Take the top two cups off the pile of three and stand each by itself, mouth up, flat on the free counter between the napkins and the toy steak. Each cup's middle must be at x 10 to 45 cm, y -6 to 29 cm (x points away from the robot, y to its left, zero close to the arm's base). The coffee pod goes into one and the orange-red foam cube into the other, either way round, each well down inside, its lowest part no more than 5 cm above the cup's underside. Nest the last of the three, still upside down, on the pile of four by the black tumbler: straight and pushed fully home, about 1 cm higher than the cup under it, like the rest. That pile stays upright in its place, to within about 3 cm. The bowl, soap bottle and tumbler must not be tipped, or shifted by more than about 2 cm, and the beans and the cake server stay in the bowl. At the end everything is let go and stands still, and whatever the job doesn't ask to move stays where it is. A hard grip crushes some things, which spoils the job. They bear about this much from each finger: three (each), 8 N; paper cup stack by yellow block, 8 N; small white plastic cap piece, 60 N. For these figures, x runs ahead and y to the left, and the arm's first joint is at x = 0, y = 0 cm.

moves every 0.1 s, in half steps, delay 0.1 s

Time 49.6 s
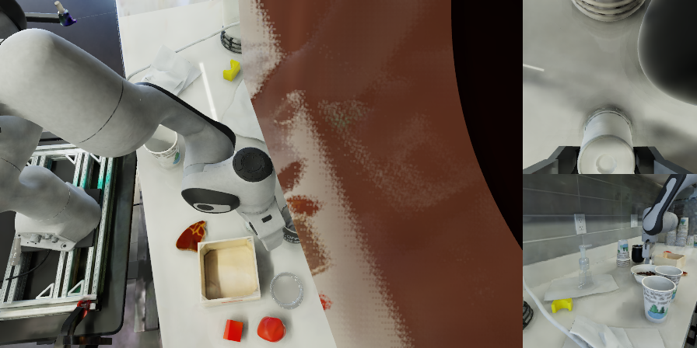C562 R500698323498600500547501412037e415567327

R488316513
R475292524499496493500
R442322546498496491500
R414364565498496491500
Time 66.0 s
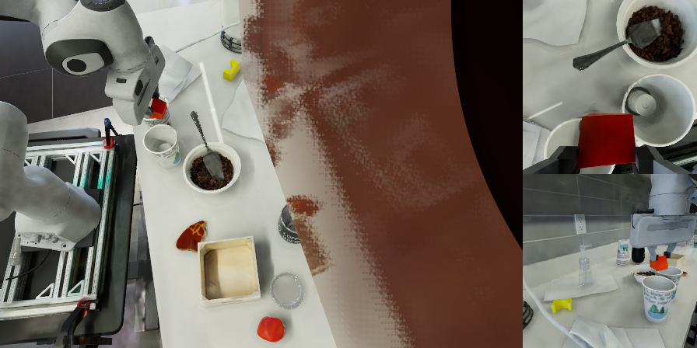C562 R436666391502600500481500402037e340564341

R475510545500504506500
R487510519501504507500
R493510504501504507500
R493510498
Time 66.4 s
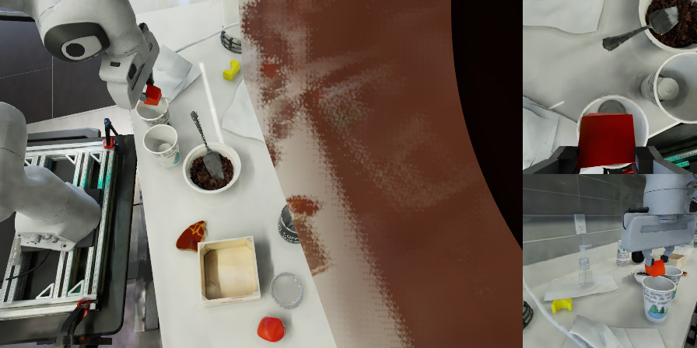C562 R433666400502600500480500402037e341563342

R493508495
R495506494
R496506493
R496504493
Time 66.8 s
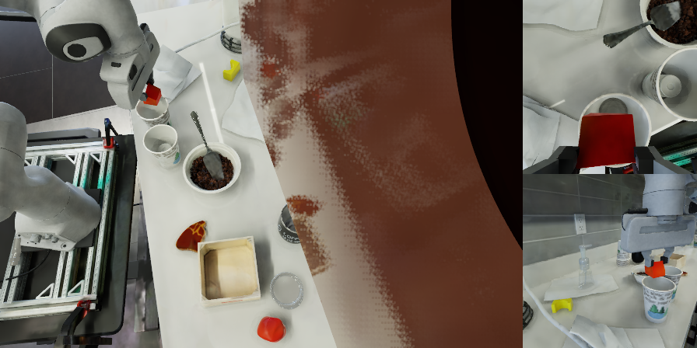C562 R432667400500600500479500402037e342563342

R496504493
R496502495
R497500497
hold
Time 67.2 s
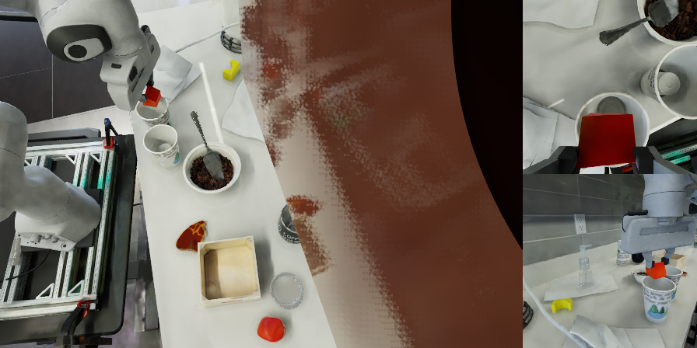C562 R432668400499600500478500402037e342563343

hold
hold
R500498497
R500498497
hold
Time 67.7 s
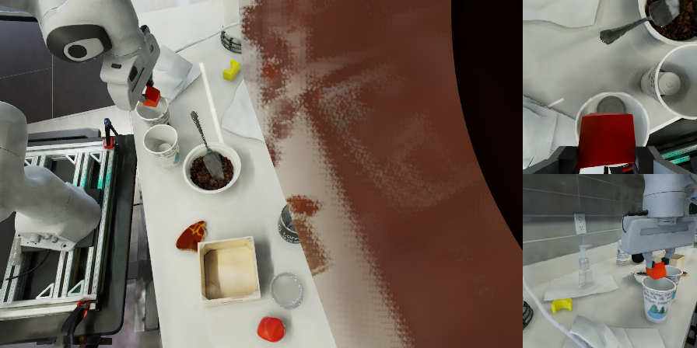C562 R432668400499600500479500402037e342563343

hold
hold
hold
hold
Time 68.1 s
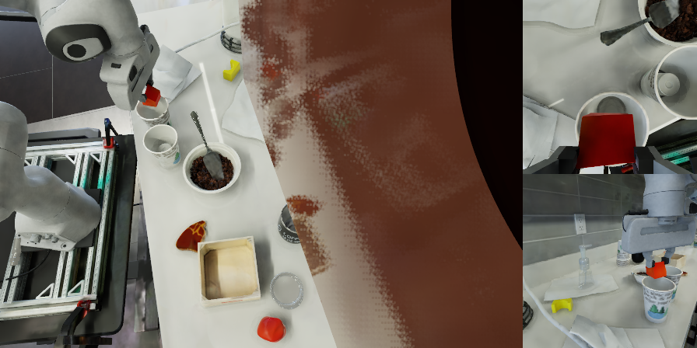C562 R432667400499600500479500402037e342563343

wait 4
R502516499
R503532500
R503558500
R503580503
R504584505
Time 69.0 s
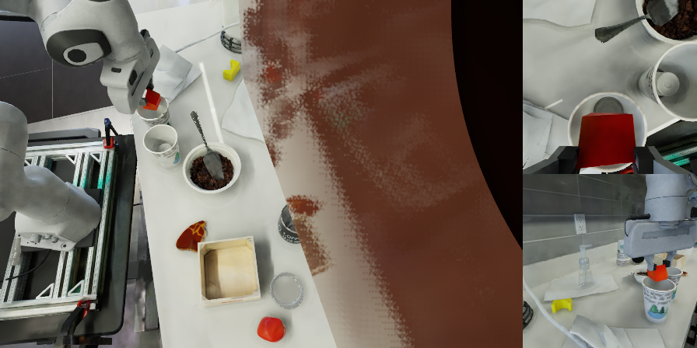C562 R432670398500600499479499402037e342563343

R502580506
R504566507
R503554510504500502509
R502536512
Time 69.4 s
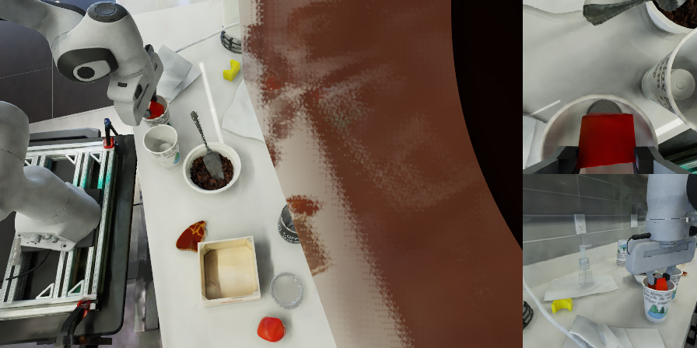C562 R431680397500600498479498402037e350561347

R500524513
R500514513
R502510512
R503508510502500499514
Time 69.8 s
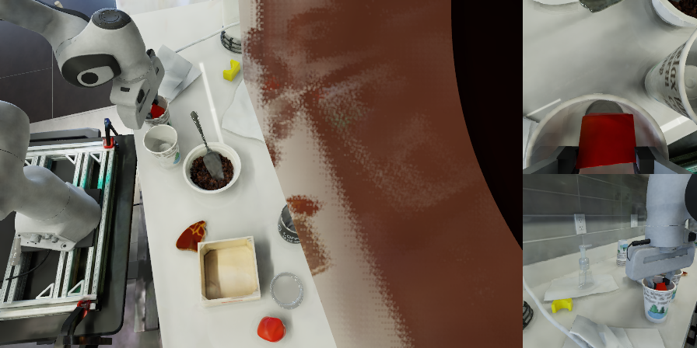C562 R431683397499600499479499402038e354560348

R503508510
R502508509
R501508507502502499495
R500508506500500500495
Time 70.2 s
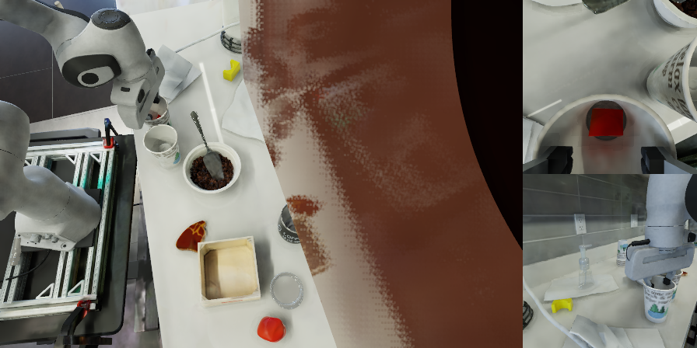C562 R432684398500600500480500402048e355559348

R498506504501502502495
hold
hold
R503494500
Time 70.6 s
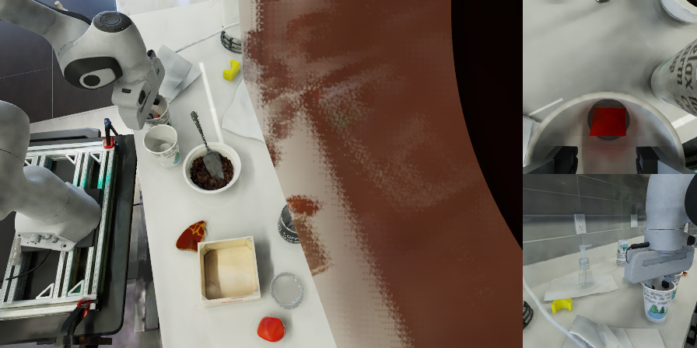C562 R431685399499600500480500402042e358559348

R503492500
R503492500
R503492500
R503494500
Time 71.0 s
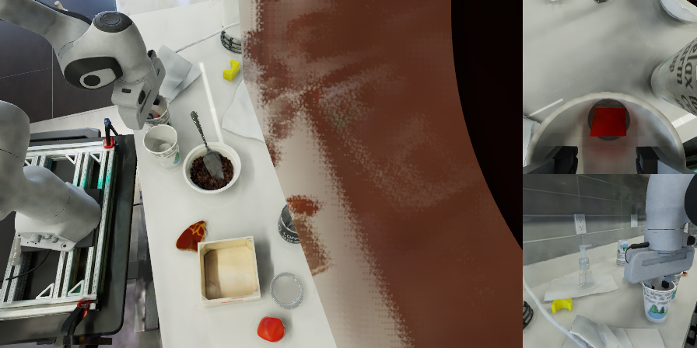C562 R431685399499600500479500402042e358559348

R502494499
R500496497
R499498498
R497498497
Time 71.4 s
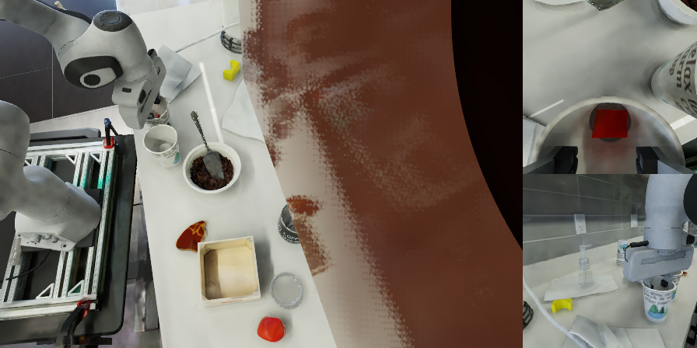C562 R432685399500600501479501402042e357559348

R496500498
R496500498
R496500498
R496500498
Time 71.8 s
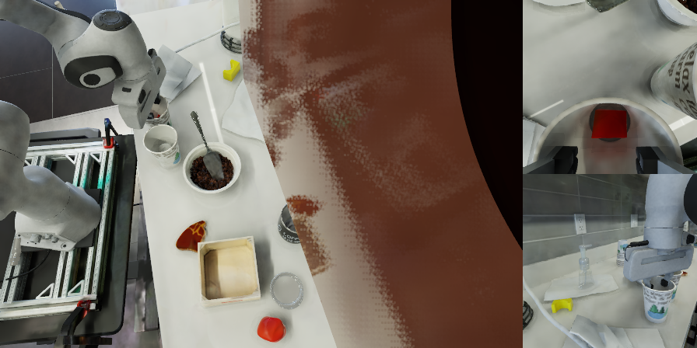C562 R432684399500600501479501402042e357559348

hold
hold
R498484501500498500492
R500466500500498500492
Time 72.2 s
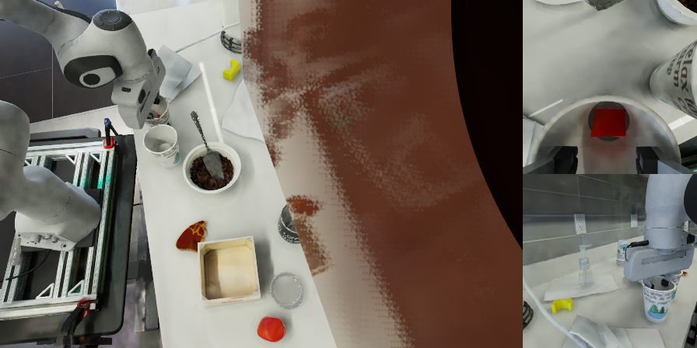C562 R431684398500600500479500402040e356559348

R502418496
R505374493500498497506
R513342476
R519330458500496494500
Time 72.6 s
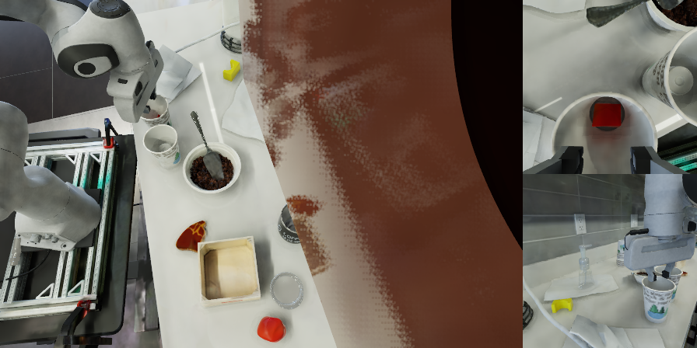C562 R432675398497600500477499403033e348561344

R516360454500496494500
R513396460500496494500
R508446475500494497500
R505480488500494500500
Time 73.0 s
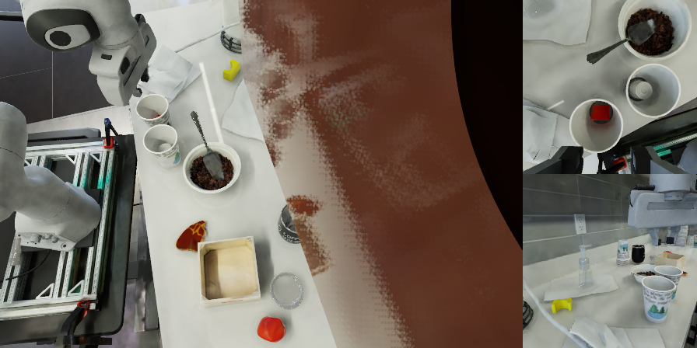C562 R434654392500600500477500403033e333568339

R506498495500494500540
R506504498501494502540
R506504498501494502531
R506504498501494502510
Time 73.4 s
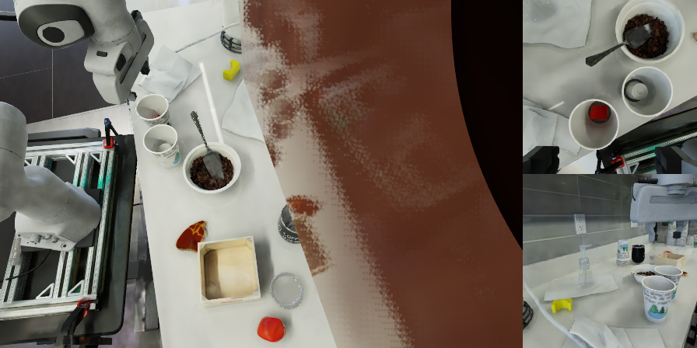C562 R434651391501600500477500403072e330569338

R506504498
R506506498
R504506499
R503504500
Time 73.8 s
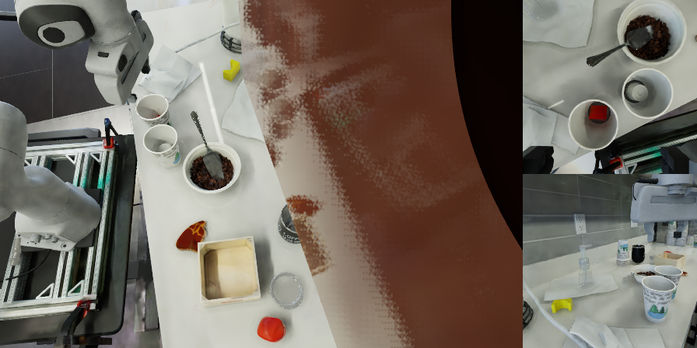C562 R434652391501600500480500402076e330569338

R503504503
R501502504
R501500504
R501500504
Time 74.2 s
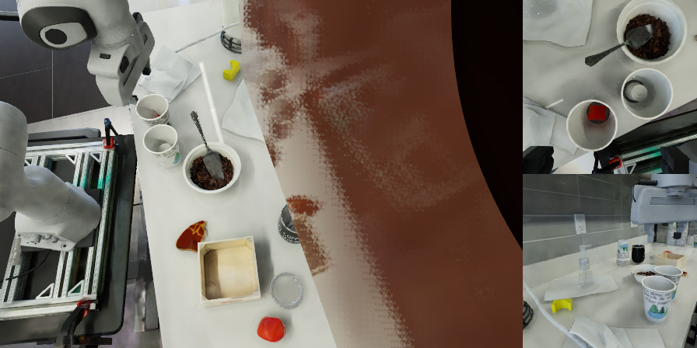C562 R434652391500600500480500402076e331569339

R501498504
R501498504
R501498504
R501498504
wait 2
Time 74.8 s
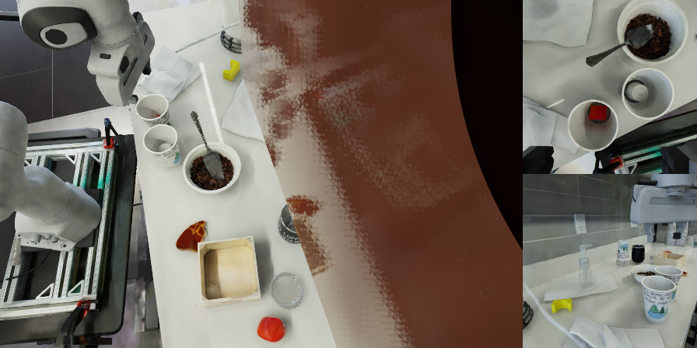C562 R434652391500600500480500402076e331569339

hold
hold
hold
hold
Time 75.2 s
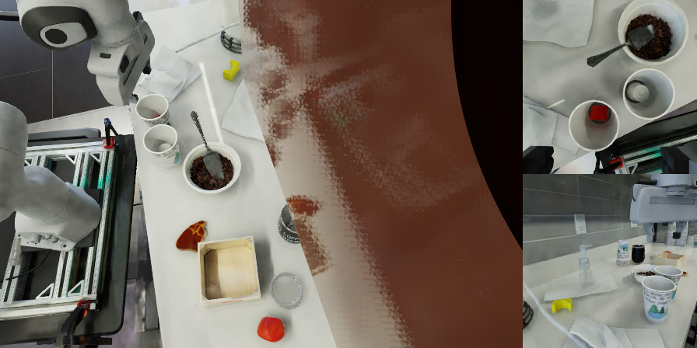C562 R434652391500600500480500402076e331569339

hold
hold
hold
hold
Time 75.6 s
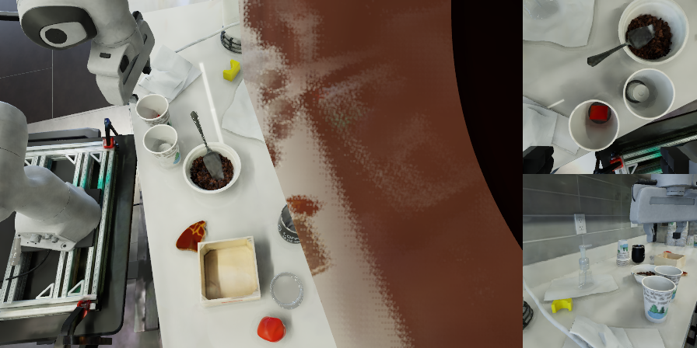C562 R434652391500600500480500402076e331569339

hold
hold
hold
hold
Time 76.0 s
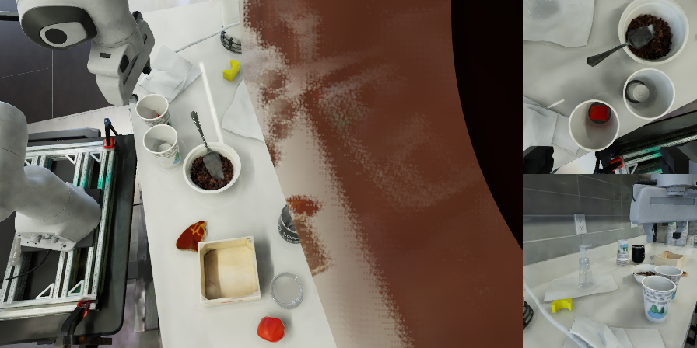C562 R434652391500600500480500402076e331569339

done
